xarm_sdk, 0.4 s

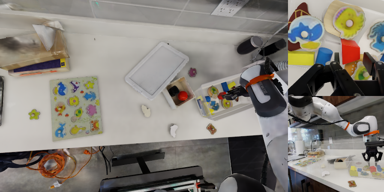R 562 -391 61, -1 0 -100, -49 87 0, 43. Camera 454 200 700, 16 -17 -97, -4 -99 17
arm.set_servo_cartesian([562.3, -390.7, 61.4, 179.7, -0.6, -150.4])
arm.set_gripper_position(421)

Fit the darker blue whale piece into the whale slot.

arm.set_servo_cartesian([564.7, -407.0, 89.5, 179.2, -1.7, -138.5])
arm.set_gripper_position(416)
